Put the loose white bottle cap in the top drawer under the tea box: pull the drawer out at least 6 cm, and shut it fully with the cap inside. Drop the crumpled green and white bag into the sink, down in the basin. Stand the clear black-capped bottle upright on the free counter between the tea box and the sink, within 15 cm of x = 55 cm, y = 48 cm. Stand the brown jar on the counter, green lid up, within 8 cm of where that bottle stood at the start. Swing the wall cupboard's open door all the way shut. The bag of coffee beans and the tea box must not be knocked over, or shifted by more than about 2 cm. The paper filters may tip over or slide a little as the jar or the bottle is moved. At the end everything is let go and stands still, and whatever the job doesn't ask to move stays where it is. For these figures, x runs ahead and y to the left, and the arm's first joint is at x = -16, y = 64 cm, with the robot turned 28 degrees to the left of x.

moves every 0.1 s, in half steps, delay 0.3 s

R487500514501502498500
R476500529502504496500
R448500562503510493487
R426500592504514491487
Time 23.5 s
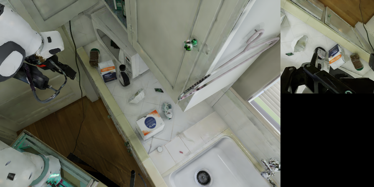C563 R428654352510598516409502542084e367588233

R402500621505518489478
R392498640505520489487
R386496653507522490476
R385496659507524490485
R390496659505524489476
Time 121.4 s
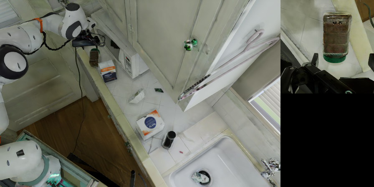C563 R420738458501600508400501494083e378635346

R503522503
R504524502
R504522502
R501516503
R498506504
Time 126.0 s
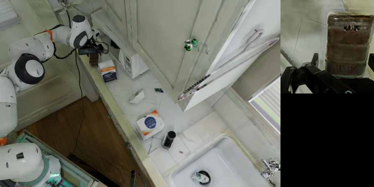C563 R421760460502600506400503492083e383652350

R492504523505500502460
R489492524504498502460
R490486517504498502460
R493486510502498501460
R498488504500500500460
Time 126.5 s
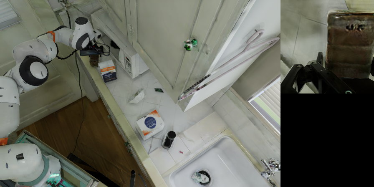C563 R422763461500600508400500494067e385656350

R500490500500500500460
R502494496
R501496494
R501496494
R501496494
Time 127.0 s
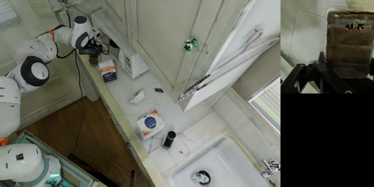C563 R421762464500600510400500493065e386657350

R501496494
R501496494
R501496494
R501496494
R501496494
R501496494
R500498496
R499498497
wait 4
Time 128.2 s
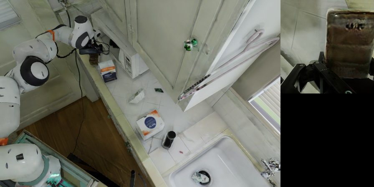C563 R421762463499600509400500494065e386656350

hold
hold
hold
hold
hold
hold
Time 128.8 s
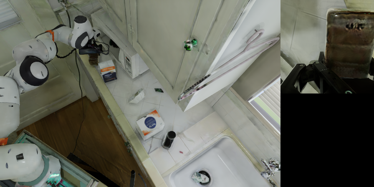C563 R421762463499600509400500494065e385656350

R500482500
R500464500
R499436502501504498490
R497414501500508496490
R496418505500520491490
R495432506500530485490
R494450508502544475490
R494464508506554468490
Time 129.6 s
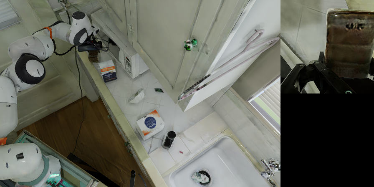C563 R421753465501599510400502495065e383652350

R493476501513558462490
R497482497521558457490
R501492487530554452490
R505498478535552450490
R507502470539548447490e373524461
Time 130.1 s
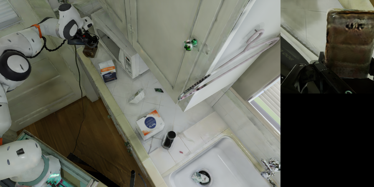C563 R420743466515598510403513519065e375647349

R508502466541546446490e375544455
R508500466543544447490
R508498468543542447490
R508494473544542445490
R505494478545540443490
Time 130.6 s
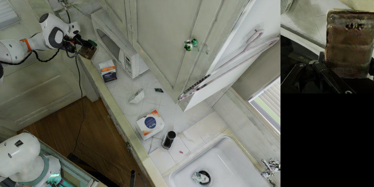C563 R419740460548586517424532556065e351648342

R504494480543538443490e443616457
R503498479543538443490e463612464
R503500477543536443490
R503498479543534443490
R503502488547524440490
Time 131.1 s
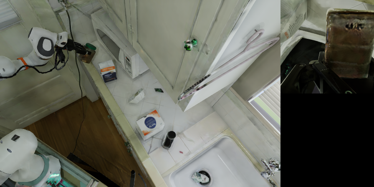C563 R419738452576563516455533583065e335662333

R503508497548512436490e512578492
R509518509547494438490
R513526515544480441490
R512532518537472451490
R510538522529470458490
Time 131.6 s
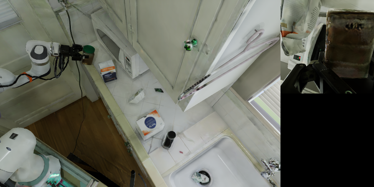C563 R420735445595529512483518597065e331675328

R511558525520474474490
R517574525514480484490
R513584525507486494490
R508586526503490497490
R500578524503494499490
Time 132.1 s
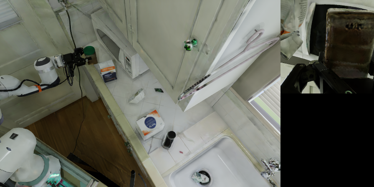C563 R424736445597497526474504597065e332681327

R493572521
R490558517
R488546517e532508521
R490538513e526506516
R491536511
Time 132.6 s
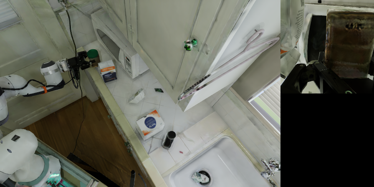C563 R427745447596494528472503596065e338682331

R491534509501496503517
R491532509500496504517
R492526508500498504517
R496522505498498504511
R497518503
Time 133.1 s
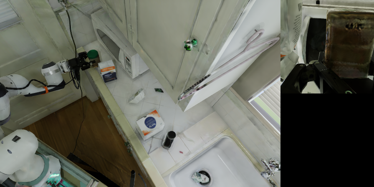C563 R426747448595493530471503596068e340683333

R498512499
R499508497
R499504497
hold
hold
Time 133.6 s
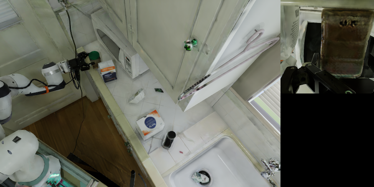C563 R425750449595494531470502595082e342683334

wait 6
R489486495
R475472491
R456450485
R442432478e453418488
R440424478495502506500e452392490
R444428473490504513500
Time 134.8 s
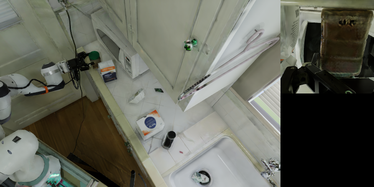C563 R424750449595494531469502595082e341683334

R460440476482508527500
R474452480471510535500
R480462487459508547500
R484466491453508556500
R486468492450510563500
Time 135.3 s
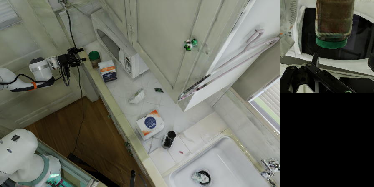C563 R413738448595497532468504595082e334669332

R484470491450512568500e587334521
R493480490459512573500
R501490487465514579500
R519506482480516579500
R531518479493518580500
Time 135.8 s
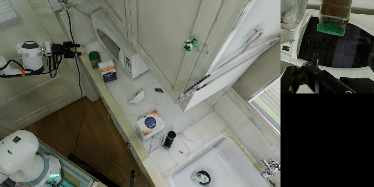C563 R408729450591535522470520593082e341642335

R539530476501522577500
R543536471505524577500
R539534471506522570500
R534532473506520566500
R522526475505516553500
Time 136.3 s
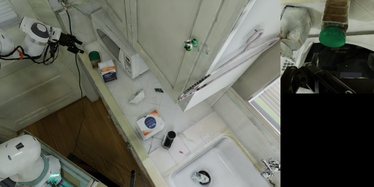C563 R414728449567574509472513595082e361623338

R513522480504512541500
R502520481502508525500
R495520482500504515500
R492520483500502511500
R494520484499502508500
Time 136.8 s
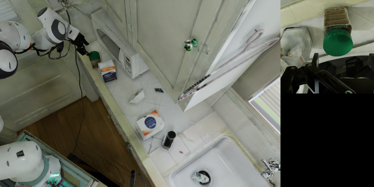C563 R421730448540591507480501598082e377617338

R498518484499502508500
R502516486499502506500
R506514487
R506508492
R506502496
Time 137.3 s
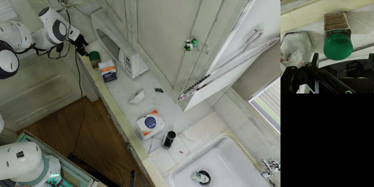C563 R419732447537593506481501598082e378616338

R504498500
R502496501
hold
hold
hold
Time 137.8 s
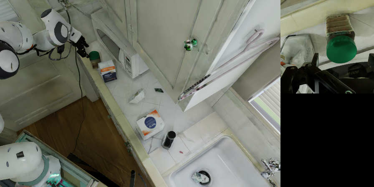C563 R420733445535594506482500598082e379616338

hold
R508518501
R515534505
R527556508
R534576513
R535580515
R531576518
R521552522
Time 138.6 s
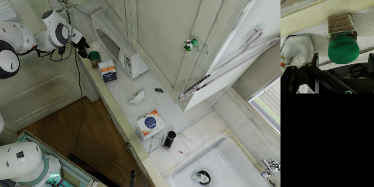C563 R421736445535594506482500598082e379617338

R512534523
R511532516
R511532514
R510530513
R510528513
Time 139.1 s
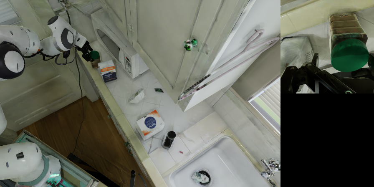C563 R425743445535593507481500598082e380621341

R509528510497502501460
R506520507497502501460
R498504510500502500460
R494488508500502500460
R492486503500502500460
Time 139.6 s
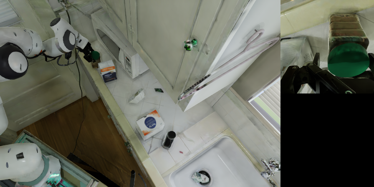C563 R426747446535593506482500598074e380624342

R493486501500502500460
R493486501500502500460
R496486500
R498486499
R499488497
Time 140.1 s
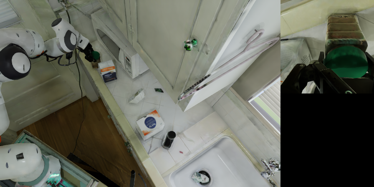C563 R426748447535593506482501598065e381627344

R500490496
R500492496
R500492496
R500494496
R501496494
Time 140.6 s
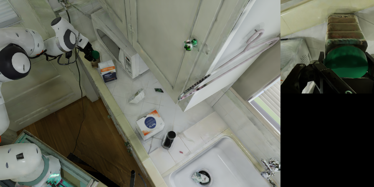C563 R426747447535593506482501598065e381626344

R499500493
R499500493
R501502494
R501500494
R502500496
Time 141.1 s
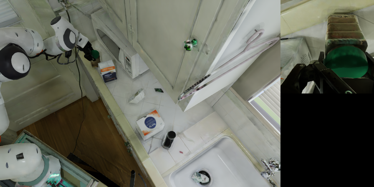C563 R426746448535593506483501599065e381626343

hold
hold
hold
hold
hold
